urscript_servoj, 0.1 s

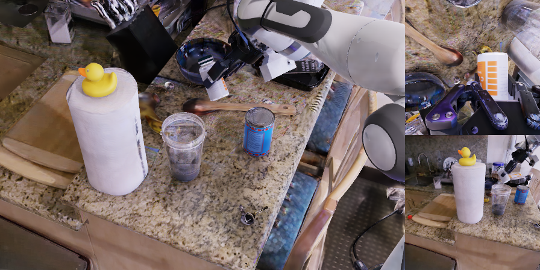R joints 8 4 -12 -112 43 126 -48, 645 64 173, 30 50 -81, -41 84 37, 48. Camera -179 526 983, 61 -32 -73, -46 -89 0
servoj([0.1362, 0.0670, -0.2110, -1.9465, 0.7451, 2.1960, -0.8311])
rq_move(116)

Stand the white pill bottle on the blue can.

servoj([0.0881, -0.1063, -0.2538, -2.1811, 1.0506, 2.2012, -1.4003])
rq_move(232)
